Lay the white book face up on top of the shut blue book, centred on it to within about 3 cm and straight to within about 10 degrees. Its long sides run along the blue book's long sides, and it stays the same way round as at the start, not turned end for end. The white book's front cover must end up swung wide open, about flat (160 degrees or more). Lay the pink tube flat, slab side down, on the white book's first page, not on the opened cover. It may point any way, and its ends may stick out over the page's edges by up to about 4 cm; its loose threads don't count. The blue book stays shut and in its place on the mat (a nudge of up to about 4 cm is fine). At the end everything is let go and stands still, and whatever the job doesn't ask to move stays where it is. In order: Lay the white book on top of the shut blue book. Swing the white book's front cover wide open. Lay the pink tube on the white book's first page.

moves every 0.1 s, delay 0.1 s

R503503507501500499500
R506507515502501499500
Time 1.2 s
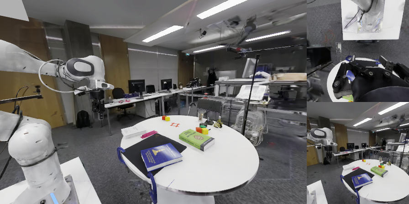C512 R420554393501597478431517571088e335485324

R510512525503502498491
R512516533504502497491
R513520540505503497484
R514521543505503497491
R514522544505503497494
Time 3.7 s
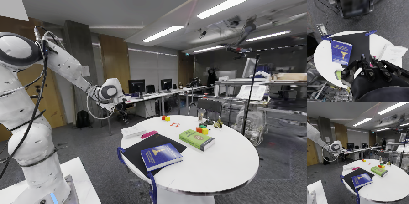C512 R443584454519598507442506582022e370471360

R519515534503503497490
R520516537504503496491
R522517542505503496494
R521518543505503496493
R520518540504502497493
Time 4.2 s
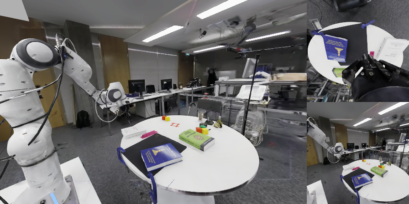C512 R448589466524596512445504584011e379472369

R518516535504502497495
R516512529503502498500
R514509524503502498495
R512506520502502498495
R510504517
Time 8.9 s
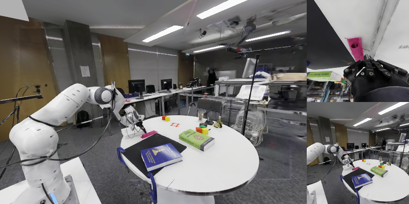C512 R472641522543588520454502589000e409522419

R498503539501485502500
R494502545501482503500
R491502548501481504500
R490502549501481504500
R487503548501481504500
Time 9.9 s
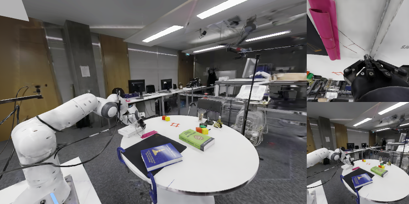C512 R465642548531588535421504561000e413542423

R485502532502486504500
R488502526502489504500
R491502519501492504500
R492502514501494503500
R493501510501496503500
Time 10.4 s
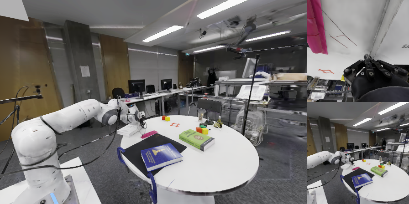C512 R462642557526588540413503549000e412552424

R493501508501497503500
R493500506501498504500
R493500505500499504500
R493500504500499504500
R493500504500499504500
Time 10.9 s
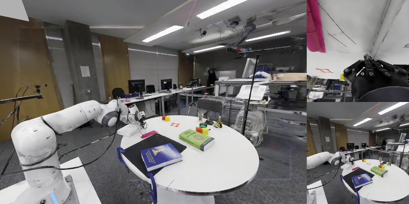C512 R462643558525588541412503548000e411554425

R498500501500499503500
R505500497
R510496493
R514492491
R515476490
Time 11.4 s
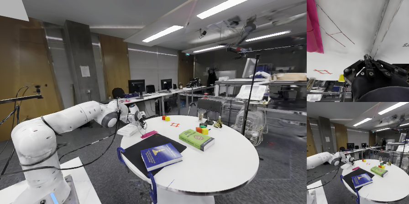C512 R461643559523588541412501547000e411555425

R515462490
R503447488498500497514
R488439485496499494505
R472451479493499489512
R465467471491500485505
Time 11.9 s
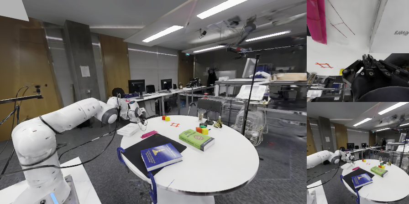C512 R460630561523587544411501545009e411547424

R466483466490502483508
R467491463491502482511
R470492462492502482511
R475491463493502482511
R474488463493502482514
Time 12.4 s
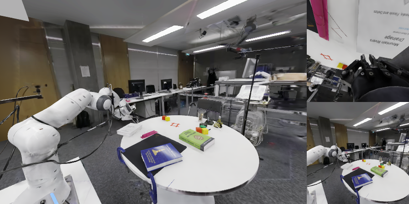C512 R440625558540584536412525541027e399529427

R474487463493503481510
R476486464493503482508
R475485464494503482511
R475484465494502481511
R478485466495502482511
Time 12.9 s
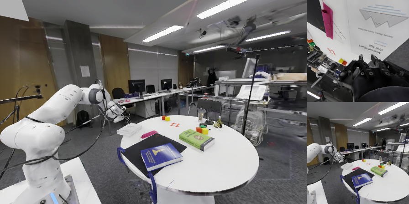C512 R425625553555578531418543537040e386522428

R477485467495502482515
R476485468495502481510
R479485470495502482507
R477485472495501481511
R477485473495501481511
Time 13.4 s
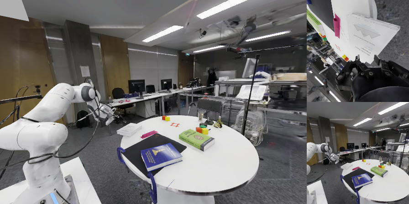C512 R408623547570567526429562532060e372519428

R480485475496500482508
R478486477496500481510
R478488479496500481510
R481490482497500482510
R482501485497499480511
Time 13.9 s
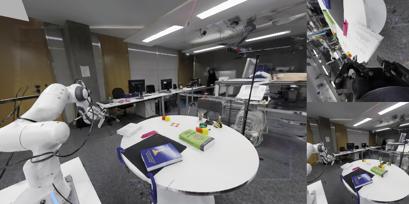C512 R392620540582553522443578525078e359520428

R483510488496499478507
R492511493498499481505
R501521499498499483500
R510525504499499486500
R516526506500499487500
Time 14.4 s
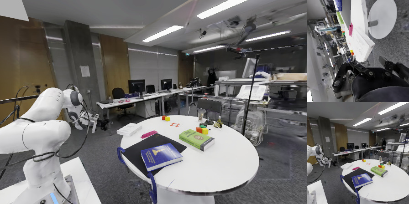C512 R380626534591537520459590517087e348529428

R518522507500499489500
R517517508500499490500
R516512508501499491500
R515507508501499492500
R514504508500499493500
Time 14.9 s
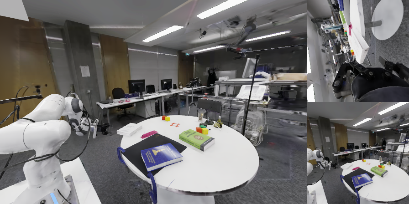C512 R381637534593529520468593515087e345541430

R514502507500499494500
R515501507500499494500
R515501506500499494500
R515501506500499494500
R515499506501499495500
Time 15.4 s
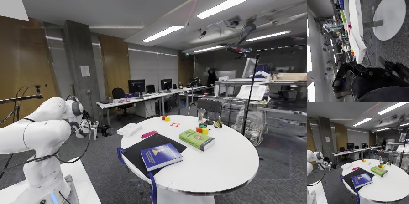C512 R381641534594526520471595514087e344547431

R515496506501499495500
R515493506501499496500
R515492506501499496500
R515491505501499496500
R515491505501499496500
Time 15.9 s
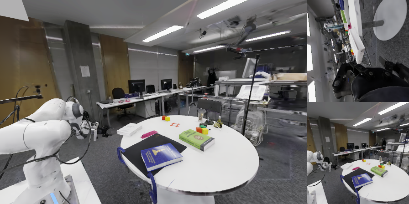C512 R381642535595525520472595514087e344550431

R513494503
R509497502
R505500500
R502501499
R501501499
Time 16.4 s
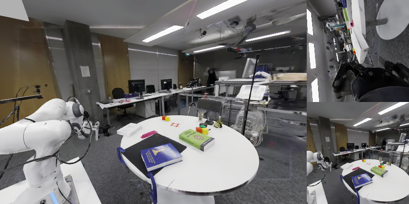C512 R384640536595521522476596514087e345550431

hold
hold
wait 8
R509501503500501501500
R519502507
R528503511499502501500
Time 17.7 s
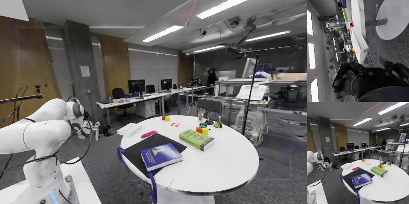C512 R385640536595522521475596514087e346550431

R533504515
R525505515
R522506516
R518506514498499500500
R516506514
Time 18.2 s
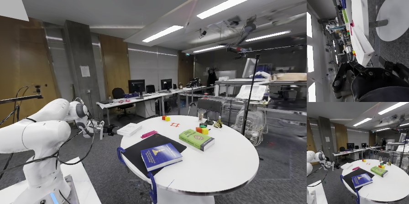C512 R396640538596523518474595515087e351551433

R512505513
R511505512
R509505512
R509504511
R509504511
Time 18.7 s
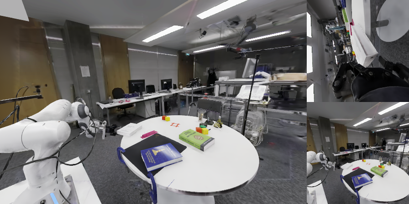C512 R401641539596523517474596514087e353553433

R509504511
R509504511
R508503511
R505503510
R502503510
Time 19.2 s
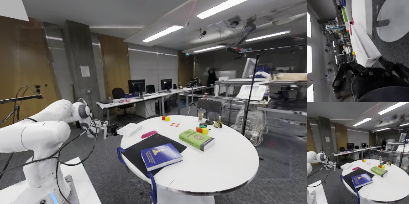C512 R405642540596523517474596514087e355553434

R500503509
R499503509
R499503509
R500503509
R500502508
R499502505
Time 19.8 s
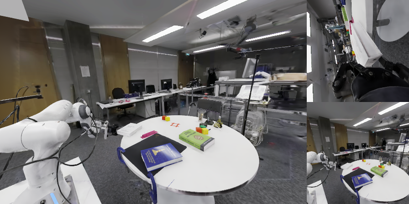C512 R405642542596524518474596513087e355554434

R498501503
R498500501
R498499499
R499499498
R500499498
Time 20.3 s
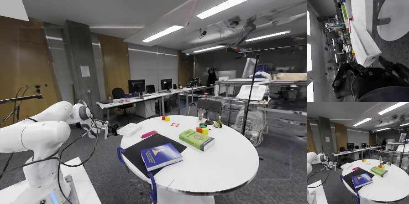C512 R405643543595523519475596513087e355557434

R500499497
R501499497
R500500497
R500499498
R500499498
R500499498
R500498499
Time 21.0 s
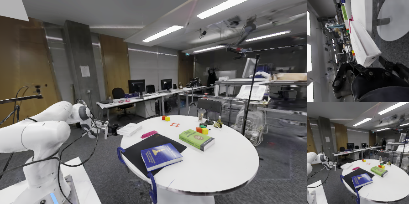C512 R405643543596523519474596513087e355557434

R500498499500500500460
R500498499500500500460
R500498499500500500460
R500499499500500500460
R500499498500500500460
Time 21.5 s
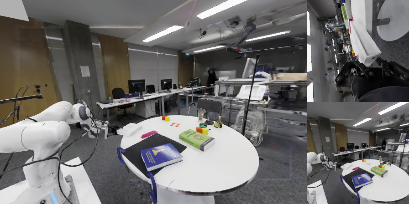C512 R405643543596523519474596513061e355557434

R500499498500500500460
R500503498500500501460
R500502499500500501460
R500502499500500501460
R500502499
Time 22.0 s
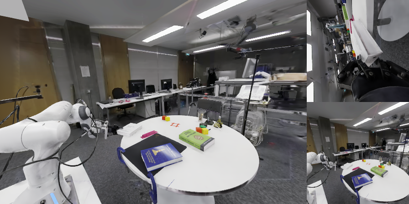C512 R405642543596522519475596513048e355556434

R500502499
R500502499
R500502500
R501493499
R502485499
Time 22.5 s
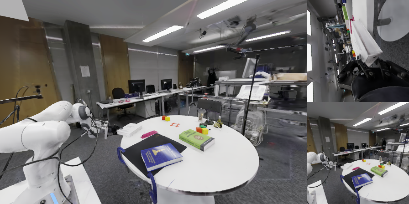C512 R405642542596523519475596512048e355555434

R503474499
R504464499
R507452499
R509443498501501499460
R512435496501501499460
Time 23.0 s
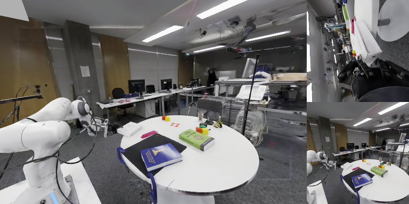C512 R406636541595525518473595512044e355547433

R514430496501500498460
R514432496501500498460
R515430495501500496460
R513440497501500494460
R510450500501500493490
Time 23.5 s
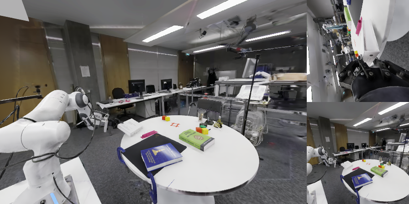C512 R408623539594529518468594513040e356532431

R509458503501500492490
R508462506501499492490
R508463509502499492490
R508461510502500492490
R507461510502500492490
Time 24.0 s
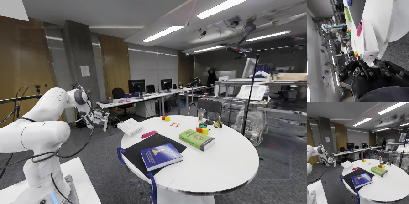C512 R409620537594530518467594512040e356527430

R506468508501500492490
R502480506500499494490
R499493504499499496490
R497503502
R498507501
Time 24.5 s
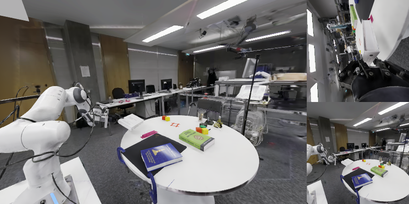C512 R411609540595524519474595514040e356524429

R500508501
R502507501
R502504501
R502501503
R501499503
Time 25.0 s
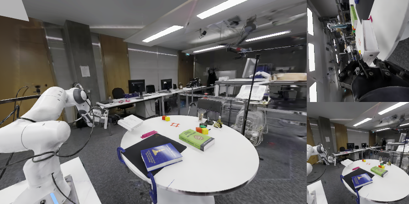C512 R410611539596523518474596512040e356525429

R500498503
R500499502
hold
hold
R500502499
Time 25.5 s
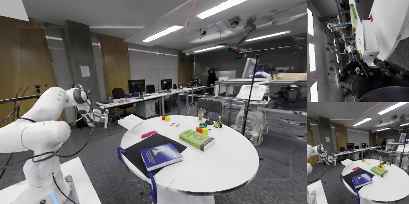C512 R410611540596523519475596513040e356526430

R500502499
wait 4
R506499492500502501490
R511499485500503501490
R519499474501506501490
R525499464501507501490
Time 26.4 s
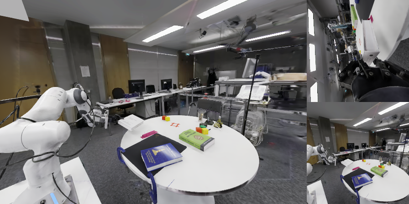C512 R412611539596522518475596513040e356526430

R528498454501509501490
R529497448501509502490
R529495445501510502490
R520494456502507503490
R519493455502508503490
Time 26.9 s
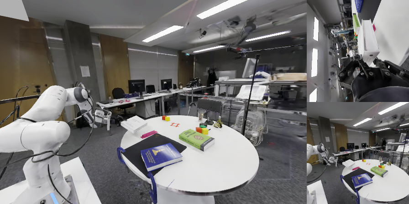C512 R423612528598520509478596515040e359522429

R519493453502508503490
R522494448502509503490
R518495454502507503490
R519495452501508503490
R520494451502508503490
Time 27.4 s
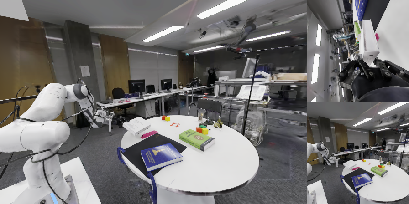C512 R432611517598520501480596517040e362517427

R523494447502509503490
R517494455502508503490
R518495453502508503490
R519495451502509503490
R521495447502509503490
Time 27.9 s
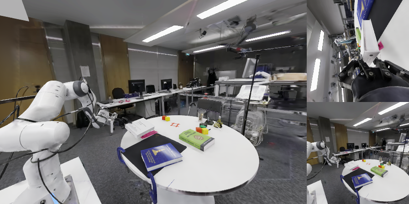C512 R441610505598520493481596519040e365512425

R516495454502508503490
R517495453502508503490
R518495451503509503490
R520495448503509503490
R515496455503508503490
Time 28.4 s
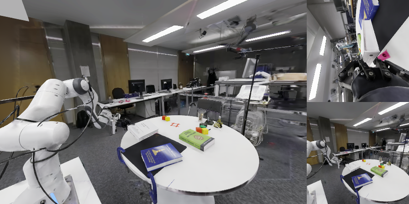C512 R450610493597520484484596521040e368509423

R516496453503508503490
R516497452503508503490
R519497449503509503490
R514498456503508504490
R515498455503508504490
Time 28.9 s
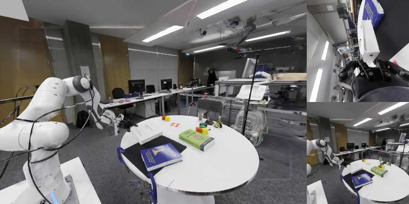C512 R459609481595519476487597523040e372506421

R516498453503509504490
R518497449504509504490
R513498456504508504490
R514498455504508504490
R514498454504508503490
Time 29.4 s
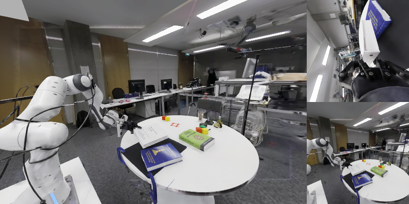C512 R469608469593519468489596524040e376504419

R517498450504509503490
R511498458503508503490
R513499456503508503490
R514500455504508503490
R511501457504508503490
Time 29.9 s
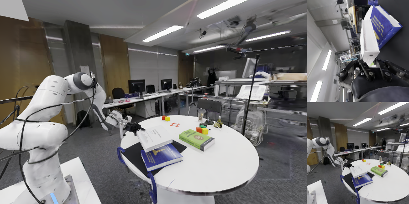C512 R477608457590519460491596525040e380502418

R512505455504507503490
R512509453504507503490
R508516457504505503490
R505522461504504503490
R501521471503502502490
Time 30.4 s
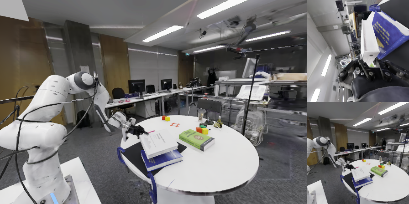C512 R485611445586521454492596527040e384502417

R498520479503501501490
R496516486
R495513490
R497512493505500501514
R499512494507500502507
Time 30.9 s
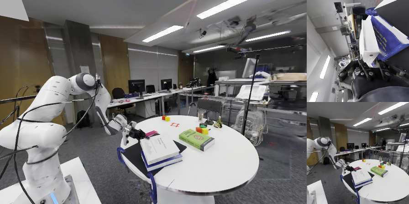C512 R486617440586522453491596528040e386503417

R501516495514501505521
R502523494520501509515
R499530494525501513520
R496532493528501515511
R489527496522502513509
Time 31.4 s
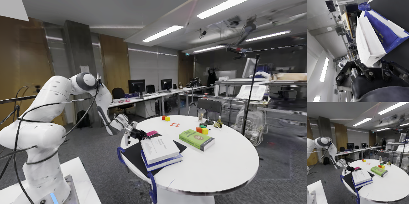C512 R489620443586530458488591540065e388503417

R482521500516502511500
R477517506511503508500
R474517512509502507500
R473515516508503507500
R473511516506503507500
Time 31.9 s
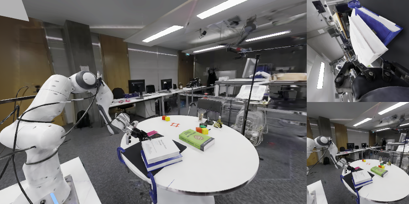C512 R489622447585539464483585550071e390501414

R476495511505505509500
R476483507505505513500
R476481501505507521492
R476482496506509528492
R478488492506510532489
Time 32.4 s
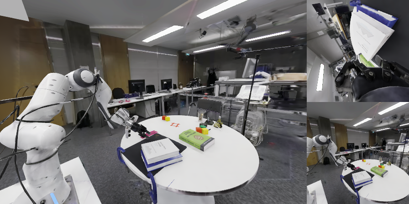C512 R487613453581543461481583552065e389497411

R480493492507510534494
R480497494508509534491
R480500498508509533494
R480500501508509532491
R480499503508509531494
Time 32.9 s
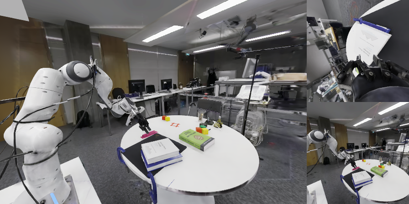C512 R486602449556568453461572557050e393488400

R482505505507506523500
R484510507507504515500
R484516508506502509500
R483519508506502507500
R483519508506502506500
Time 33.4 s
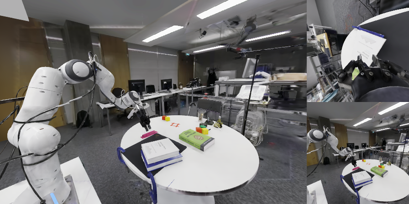C512 R485598448540578451452563561045e396487397

R485519507506502505500
R489517505505502504500
R494513504504501502500
R498509502
R500505501
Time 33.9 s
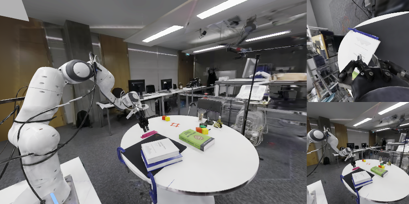C512 R481602450535581453450558564045e396487397

R500502501
hold
hold
hold
hold
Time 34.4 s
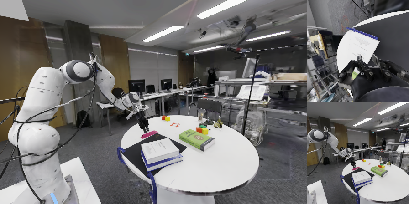C512 R481603450535582455450557565045e397488397

hold
hold
R504506507506503502500
R509512515513505504500
R514519521519508505500
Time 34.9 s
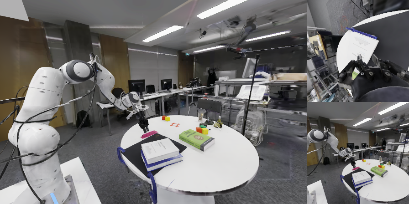C512 R481604451534584457450555567045e397488397

R518522523522509506500
R519525524522510507500
R519526526523510507500
R519526528523509508500
R519525529523508507500
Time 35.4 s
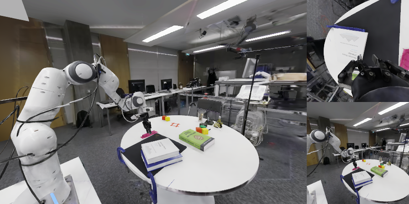C512 R486612460522595479458529586045e403490395

R519530527521507507495
R518534525519506506495
R514538518513504505500
R510541512508501503500
R508537505504499502500
